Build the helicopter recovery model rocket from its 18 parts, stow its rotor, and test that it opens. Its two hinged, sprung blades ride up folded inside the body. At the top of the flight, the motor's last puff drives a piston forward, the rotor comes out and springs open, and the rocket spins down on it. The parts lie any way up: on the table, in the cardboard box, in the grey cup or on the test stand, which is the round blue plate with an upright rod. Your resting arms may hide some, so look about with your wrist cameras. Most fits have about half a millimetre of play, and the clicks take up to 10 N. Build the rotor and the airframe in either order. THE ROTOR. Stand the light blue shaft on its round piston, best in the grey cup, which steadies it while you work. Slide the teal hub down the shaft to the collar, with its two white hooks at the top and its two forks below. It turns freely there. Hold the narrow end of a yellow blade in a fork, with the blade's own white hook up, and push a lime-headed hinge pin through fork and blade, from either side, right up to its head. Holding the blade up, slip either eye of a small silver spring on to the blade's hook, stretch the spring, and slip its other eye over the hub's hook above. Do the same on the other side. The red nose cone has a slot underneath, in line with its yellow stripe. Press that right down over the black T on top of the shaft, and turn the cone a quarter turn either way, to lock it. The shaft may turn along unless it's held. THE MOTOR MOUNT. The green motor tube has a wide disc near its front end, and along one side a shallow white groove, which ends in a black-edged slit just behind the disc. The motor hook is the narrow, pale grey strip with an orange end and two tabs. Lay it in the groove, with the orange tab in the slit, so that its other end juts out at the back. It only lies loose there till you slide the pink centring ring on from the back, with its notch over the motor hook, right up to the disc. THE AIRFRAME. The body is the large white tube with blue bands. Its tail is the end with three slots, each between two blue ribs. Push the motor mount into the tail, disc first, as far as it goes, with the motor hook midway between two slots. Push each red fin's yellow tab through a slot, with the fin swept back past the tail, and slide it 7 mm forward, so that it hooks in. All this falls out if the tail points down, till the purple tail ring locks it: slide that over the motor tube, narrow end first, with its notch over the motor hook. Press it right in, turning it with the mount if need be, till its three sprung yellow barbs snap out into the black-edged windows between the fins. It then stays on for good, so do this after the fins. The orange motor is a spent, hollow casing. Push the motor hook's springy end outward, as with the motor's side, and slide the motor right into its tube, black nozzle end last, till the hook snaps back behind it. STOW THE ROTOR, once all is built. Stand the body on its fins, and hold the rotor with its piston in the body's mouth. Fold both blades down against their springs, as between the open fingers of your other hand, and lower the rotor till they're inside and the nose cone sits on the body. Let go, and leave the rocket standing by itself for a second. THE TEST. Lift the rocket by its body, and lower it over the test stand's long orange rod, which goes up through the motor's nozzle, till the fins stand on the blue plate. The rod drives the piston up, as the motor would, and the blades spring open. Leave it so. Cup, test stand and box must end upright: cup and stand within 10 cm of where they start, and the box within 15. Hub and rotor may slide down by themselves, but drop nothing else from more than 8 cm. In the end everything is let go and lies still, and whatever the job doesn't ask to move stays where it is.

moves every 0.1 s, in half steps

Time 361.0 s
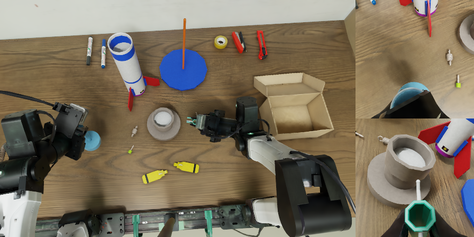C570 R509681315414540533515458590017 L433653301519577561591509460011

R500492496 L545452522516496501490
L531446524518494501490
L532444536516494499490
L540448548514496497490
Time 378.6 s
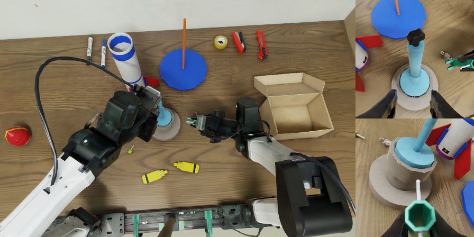C570 R509681315414539532515458590017 L480651313538570561585499448027

L502490502
L500496502
hold
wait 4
R509486514504500500490 L499512490504502504500
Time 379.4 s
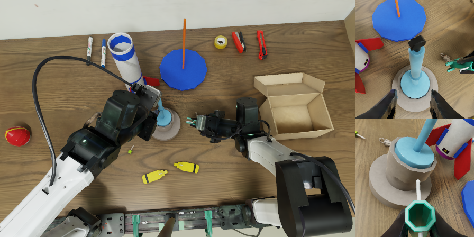C570 R509681315414539532515459590017 L480650313539569561585499448027

R521472529506498500490 L497522482507504510500
R532462534506498498490 L489516475521506515500
R538458532506496496490 L482518469529506520500
R541454522506492496490 L474514467537504524500
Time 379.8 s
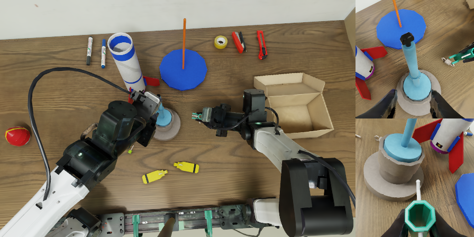C570 R514677319415543530515464592017 L480648310540561569583508445027

R541446520510492497490 L470510466541502524500
R541436514514490497490 L465508470539500524500
R542432508514490499490 L461508474537496524500
R542422504516490501490 L469508484527496519500
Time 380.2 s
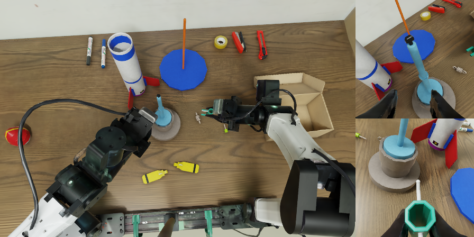C570 R521670319415546526513470594017 L476642306539544581581526447027

R540416502518492503490 L478510491517496515500
R538410496520492503490 L486520495507496512500
R536406492518494505490 L492530496499498510500
R522428497522494503490 L494536496497498510500
